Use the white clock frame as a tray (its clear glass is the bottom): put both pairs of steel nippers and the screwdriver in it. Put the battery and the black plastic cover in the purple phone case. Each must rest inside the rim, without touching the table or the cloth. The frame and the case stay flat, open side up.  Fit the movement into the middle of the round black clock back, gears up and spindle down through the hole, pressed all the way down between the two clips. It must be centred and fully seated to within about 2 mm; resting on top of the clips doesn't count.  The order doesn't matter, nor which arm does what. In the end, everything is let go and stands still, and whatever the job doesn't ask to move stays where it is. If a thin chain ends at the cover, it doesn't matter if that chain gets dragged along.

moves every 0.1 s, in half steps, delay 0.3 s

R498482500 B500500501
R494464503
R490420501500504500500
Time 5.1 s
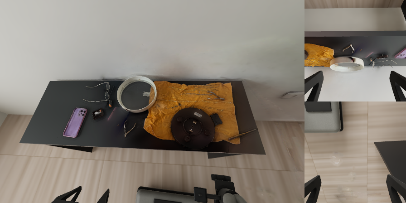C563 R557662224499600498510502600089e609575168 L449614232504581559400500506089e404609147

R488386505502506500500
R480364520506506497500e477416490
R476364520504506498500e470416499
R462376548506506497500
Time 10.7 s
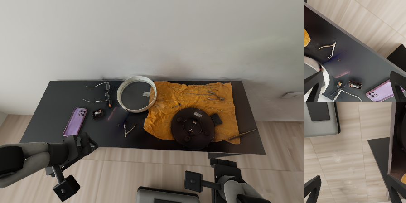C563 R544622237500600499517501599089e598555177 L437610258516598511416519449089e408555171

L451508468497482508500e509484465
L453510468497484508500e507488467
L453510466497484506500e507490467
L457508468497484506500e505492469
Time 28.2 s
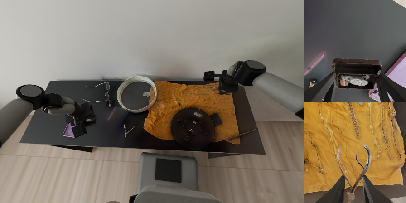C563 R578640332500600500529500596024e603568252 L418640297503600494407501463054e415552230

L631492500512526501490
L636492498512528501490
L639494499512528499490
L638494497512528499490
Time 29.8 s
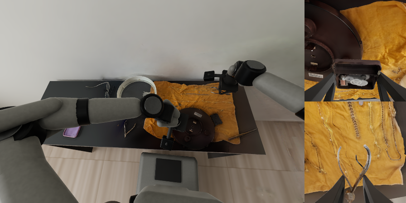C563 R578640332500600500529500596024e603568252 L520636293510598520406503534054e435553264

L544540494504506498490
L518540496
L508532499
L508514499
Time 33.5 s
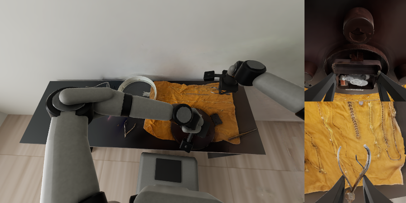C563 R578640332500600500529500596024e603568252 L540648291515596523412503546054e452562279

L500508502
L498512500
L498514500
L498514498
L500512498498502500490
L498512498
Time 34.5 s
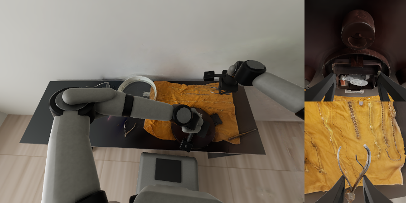C563 R578640332500600500529500596024e603568252 L541650292516596523412504547054e452563280

L496490496
L496494496
L496494500
L496494498
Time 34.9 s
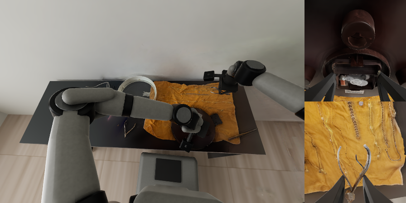C563 R578640332500600500529500596024e603568252 L541650292516596522412504547054e452563279

L498496498
L498496498
L498496498
L498496498
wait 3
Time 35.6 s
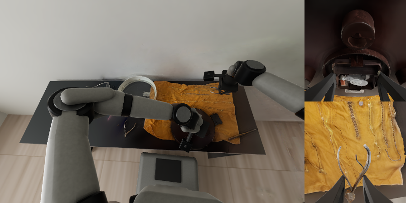C563 R578640332500600500529500596024e603568252 L540649292515596522412503547054e452562279

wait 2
R482498500500492500490 L500504500
R466498501500486500490 L500510500
R426494505500470500490 L500510500500500500514
R394496504500454500490 L500506502500500500514
R372494504500446500490 L502486500500500500513
R372492506500446500490 L500468500
R372492506500448500490 L488434501502500500495
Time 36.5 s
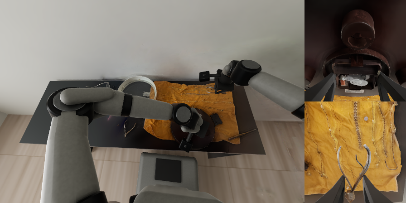C563 R570639333500600500517500599024e601568254 L540649292515596522412503547058e451562279

R372494506500448498490 L474414502502498500494
R374494506500446498490 L430436504498494502500
R376494505500448500490 L392468506496490504500
R376494505500448500490 L361496501492486505500
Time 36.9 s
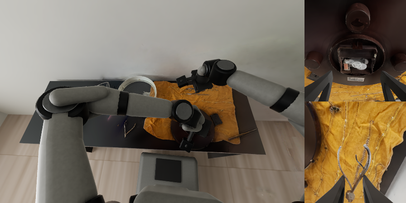C563 R544638334500600500480500598024e594569261 L539640291516596522412504548062e448558276

R374494506500448500490e426498545 L355502499492486503500
R372490508500448500490e415496542 L354502501494488503500
R372486508502448500490 L354500503496488502500
R372494502500446500490 L355500499496486502500
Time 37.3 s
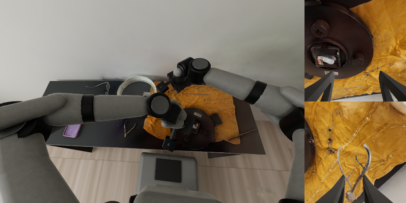C563 R521637335500600499446501584024e583571270 L518633291512597519410503543060e434550262

R372496504500448502490 L353502497494486503500
R404510501500458500490e415504520 L355504497494488503500
R431522496498466500490e431498510 L354504501494486505500
R456544500500482502490 L379530499494488503500
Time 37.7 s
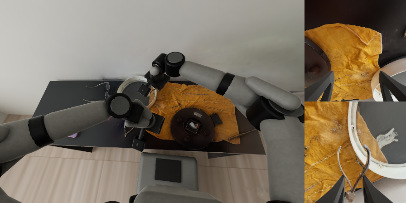C563 R497635337501600500419501559024e567572278 L490633290509598517407502537060e421548241

R464566503 L409554496494490501500
R480576498 L453564488494494501500
R488570495 L481556494
R494548501e486512501 L498532500
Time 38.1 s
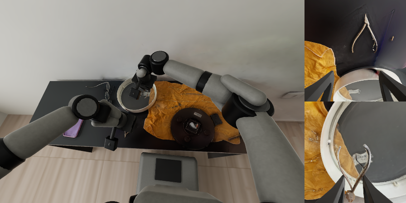C563 R484640337501600500409501542024e554574281 L463636291505599516405500530060e416549227

R494534501e486504499 L500516498
R494516499500500502523 L502506500
R492504499500498502523 L502506500
R494504499500498500520 L502506498
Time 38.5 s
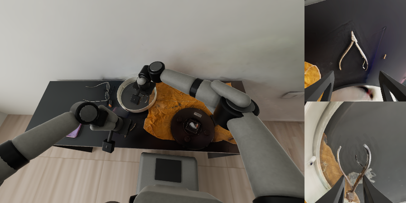C563 R483652337501600499410501543024e551579281 L459644290504599514404500528060e416551227

R494502499 L502506498
R494502499 L500506498
R496502498
hold
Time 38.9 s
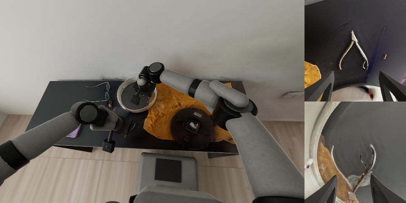C563 R483653337501600499409501542045e550579281 L459644290504599514404500528060e415551227

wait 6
R500480500 L502520498
R500462500 L504538496
R508422497 L503548492
R518394494 L504546496
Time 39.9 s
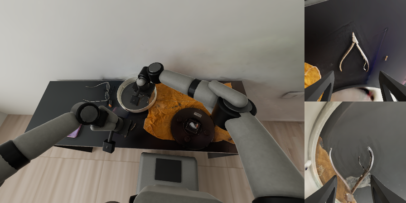C563 R482653337501600499409501542045e550578281 L459645290504599514404500528060e415551228

R549410484502510500489 L502532500
R577446465502518498489 L502522498
R614480448500524496493e602434453 L500508500500500498460
R630492444500528498500e609434438 L500504498498500498460
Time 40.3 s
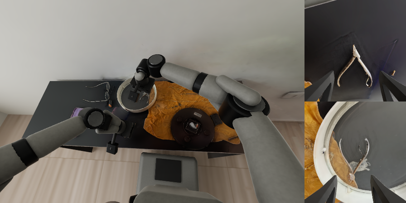C563 R483639335500600500409500541043e555571280 L459654289504599514404500528060e415553231

R635488440502530500500 L498500500500500500460
R631488440504528500500 L500500500500500502469
R633494434502528500500 L500500500500500500469
R629492436502528500500 L500500500500500500469
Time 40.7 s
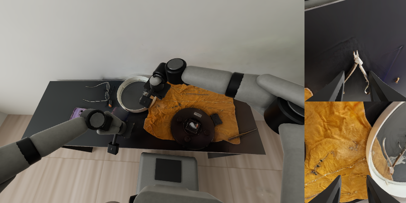C563 R503635323501600499416501554034e573560271 L459656289505599513404501528032e415554232

R629490436502528500500
R627490435502528500500
R625492433502528500500 L500484500
R625492433502528500500 L500470500
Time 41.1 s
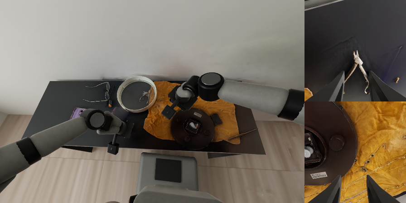C563 R528635309501600499426501568034e591551252 L459656289505599514404501528032e415554232

R623490433502528502500e542498362 L498440500
R625490433504526502500e530506357 L498414504
R624498429500526500500 L499426506
R622500427500528498500 L496450504
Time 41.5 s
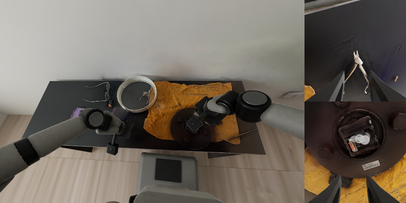C563 R552635294500600499440501580034e601547228 L459653288505599512404502527032e415553231

R594514446502522498500 L498476498
R569534458500516498500 L498488500
R534546479498506500500 L500494500
R519548492 L500496500
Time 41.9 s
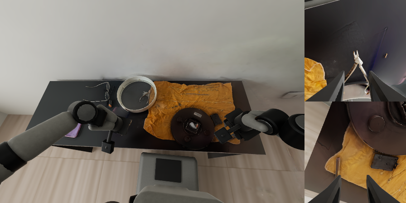C563 R576635281500600500455500589034e604549204 L459641289505599513404502527032e416550226

R506528495 L500496500
R500510496 L500496500
hold
hold
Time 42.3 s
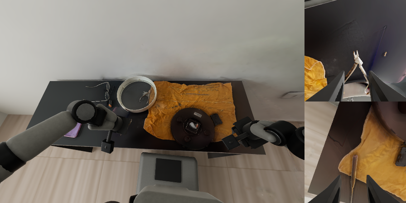C563 R583643276500600499460501591034e604550199 L459640289505599513404501528032e416550225

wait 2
L498498520
L498494540500496500490
L498490589500490500490
L498492617498488500490
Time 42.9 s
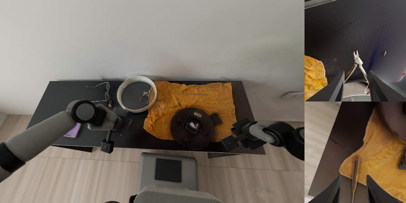C563 R583644276500600499459501591034e604551200 L459640290505599513404501528032e416550227

L497490641498486502490
L500494637496486500490
L504502630498488500490
L507510620498488500490
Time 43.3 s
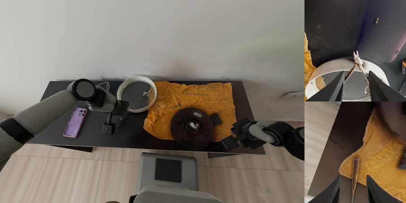C563 R583644276500600499459501591034e604551200 L457636309503599515402500520032e418551239

L507550580496492500490
L508582547
L507592513
L502580504
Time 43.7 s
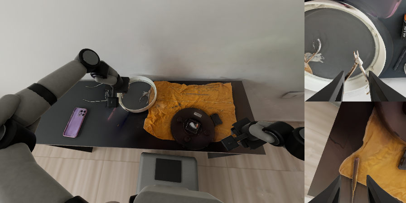C563 R583644276500600499459501591034e604551200 L456635336501599516400500510032e425556259

L504550504
L502536502
L506520501500500498517
L504510502500500498517
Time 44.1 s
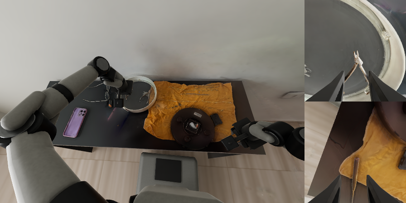C563 R583644276500600499459501591034e604551200 L456650339500599513400499509032e427564266

L504506502500500498515
L504504502
L504504502
L504504502
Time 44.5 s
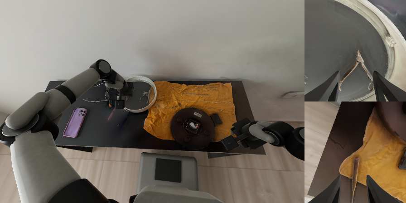C563 R583644276500600499459501591034e604551200 L456652339501599513400500509046e427566267

L502504502
L500504502
hold
hold
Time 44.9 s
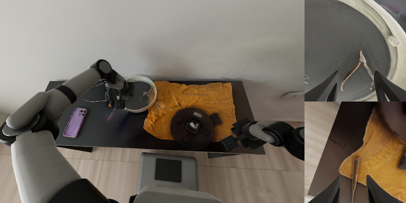C563 R583644276500600499459501591034e604551200 L457653339502599513400500510047e427566267

hold
L498482500
L500466500
L496430498
L490402497
L473412492500496502485
L460438483498494502485
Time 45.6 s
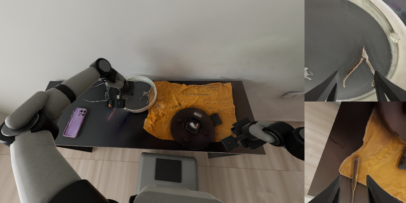C563 R583644276500600499459501591034e604551200 L458650339503599512400501510047e428564266

L430470458490488503492
L404488440484484503500
L396504439482482504500
L407512444484482501500
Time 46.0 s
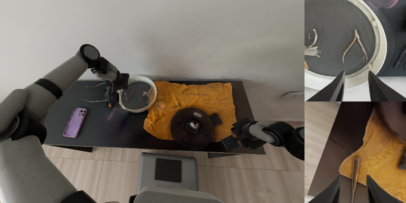C563 R583644276500600499459501591034e604551200 L454634337503599512400502507031e427557262

L440528457488488501500
L463542467492494499500
L480548480
L493546489
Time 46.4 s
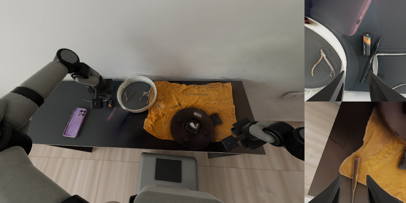C563 R583644276500600499459501591034e604551200 L436635327500600503400500495031e423556256

L498524496
L502506498
hold
hold
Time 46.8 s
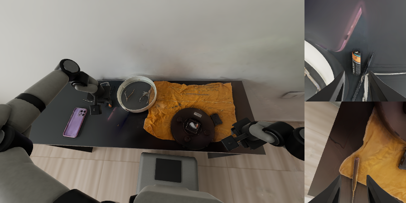C563 R583644276500600499459501591034e604551200 L432644324500600499400500493031e421559255

hold
R515502509502506500500 L500510500502498500500
R530502517502514500500 L502522500502494500500
R530518517500514500500 L502534496
R520530516500510502500 L501542492498496500500
R503546508 L499542492
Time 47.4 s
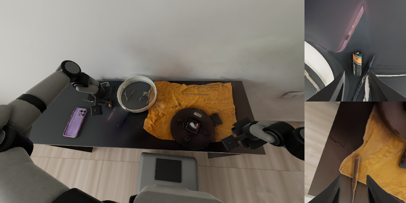C563 R585645277501600499461501592034e604551200 L432645325501600501400501492031e421560255

R500552502 L499538494
R496540500 L500528496
R500528496 L502520496
R500512500502500500466 L504510498498502500468
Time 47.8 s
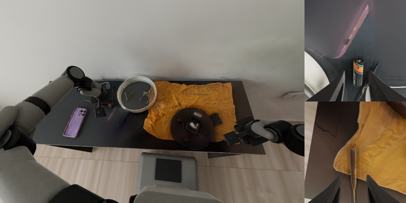C563 R589650280500600500467500595034e605551205 L432652324501600501401501489031e420562256

R500508500500500500466 L502506498498502500468
R498504498500500500480 L502504496498500500482
R498504500500500500493 L502506496498500500488
R498504500500500500493 L502504496498500500488
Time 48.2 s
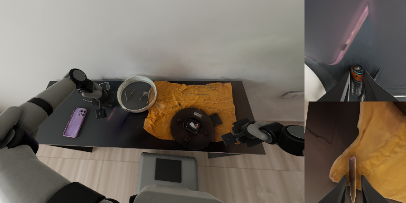C563 R588655280500600500467500595013e606552208 L432655324501600501401501489015e420563257

R498504498500500500493 L502504496498500500488
R496490498 L502490496
R498476498 L502476496
R498444498 L500444498
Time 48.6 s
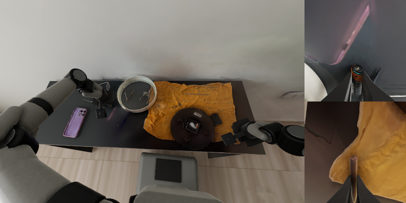C563 R589655280501600500468500595007e606552208 L432655324501600501401501490013e420563257

R502418498 L496416502
R500426504 L494426505
R502448504 L492448503
R498476496 L494476499
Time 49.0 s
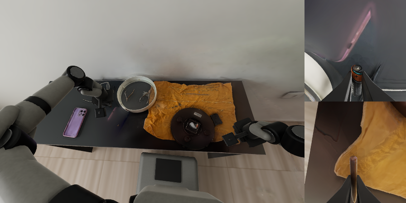C563 R588649279501600499467501595007e605551205 L433649323501600499401501490013e420561256

R498486498 L496490498
R498490500 L494496499
R498492500 L496496496
R498492500 L496496496
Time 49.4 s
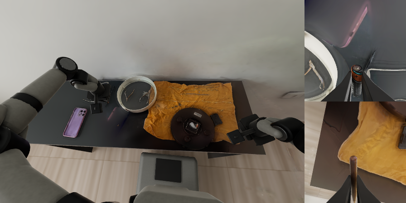C563 R589642279501600500468501595007e604550200 L433640324501600500401501490013e421557254

R498492500 L496496498
R498494500 L496496498
hold
hold
hold
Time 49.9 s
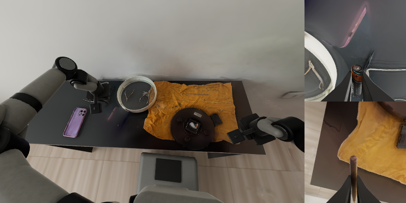C563 R589641279501600500468501595007e604550199 L433640324501600500401501490013e421557254

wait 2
R483500508500496500493 L488498495500492500490
R465498515500492500493 L475496490500484500490
R423498533500484500493 L444492479502462502490
R392498546500480500493 L421488475502446502490
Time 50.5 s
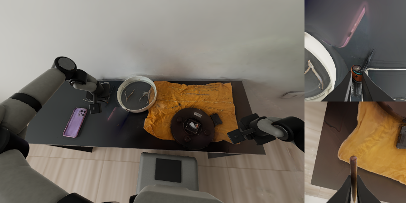C563 R588640279501600500468501595007e604550200 L432640324501600500401501489013e421557253

R366498553498474502493 L405484469502438502490
R364500553498474500493 L403482469502436502490
R364502553500474500493 L406484465502436502490
R360502551498472502493 L405486467502436502490
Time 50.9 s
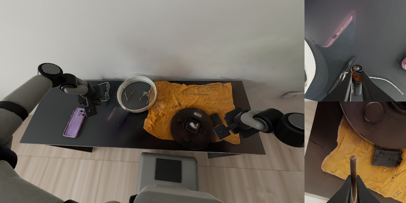C563 R573639286501600500458500591007e604549211 L422638319501600499407501463013e419554247

R364502551498474500493 L410490466502436500490
R368502554498476498493 L415496468500436500490
R366504549498476500493 L439508475500452502490
R364502551498476500493e436542612 L461516486500466502490
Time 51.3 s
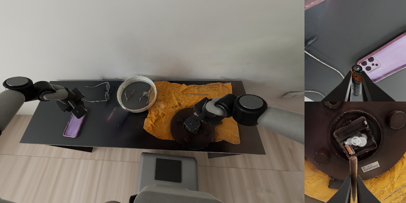C563 R546637298500600501442499582007e600549235 L403636312501600500433501426013e417552237

R366502550498474500493e427546605 L479548490500484500490
R366504550498474500493 L483574493
R366506548498474500493 L487584491
R360502551500474500493 L493572495
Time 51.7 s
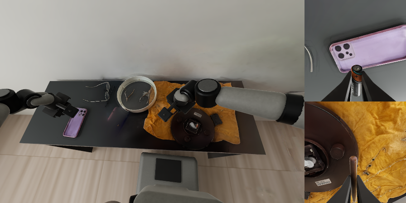C563 R519635309500600500430500571007e588554257 L391637307500600501459501409013e415553232

R360500549500474500493 L502550502
R358500547500474500493 L500536504
R369510540500474500493 L498522502500500500515
R380522533498474500493 L498510502500500502515
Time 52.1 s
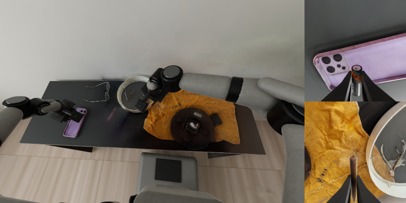C563 R494634321500600500419500558007e569562273 L390650306501600501460501408013e415556237

R415556520498484500493 L500504502500500502512
R445582509498494500493e428540503 L500504502
R474584500e458532500 L500504502
R490566503 L500504502
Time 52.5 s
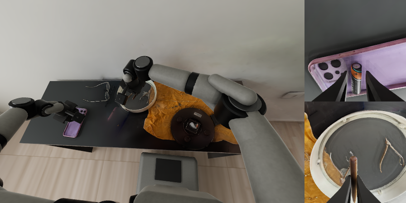C563 R471636331501600501410500544007e547570280 L389653306500600500460501408025e415557238

R494546501
R496538500
R496522500502500502517
R496510500502500502517
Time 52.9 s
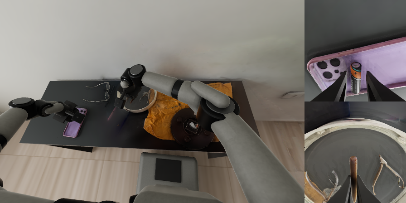C563 R466649331501600499410501543007e538576280 L389653306500600500460500408026e415557238

R496506502502500502514
R496506502
R498506502
R498506502
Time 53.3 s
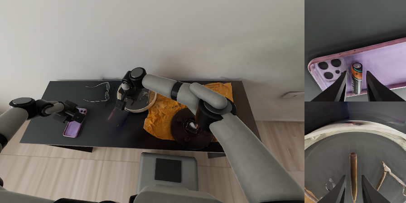C563 R466652331501600499410501543022e538578280 L389653306500600501460500408026e415557238

R500506502
hold
hold
hold
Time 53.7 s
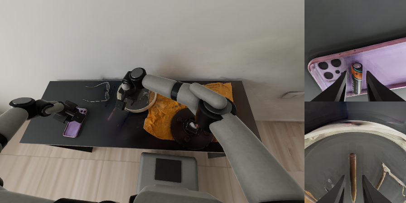C563 R466653331500600499409500542023e538578280 L389654306500600501460500408026e415557238

hold
R498480500 L500480500
R500460500 L500460500
R508420499 L506418501
R518392500 L510388497
R548412502502514498540 L548404502504496498540
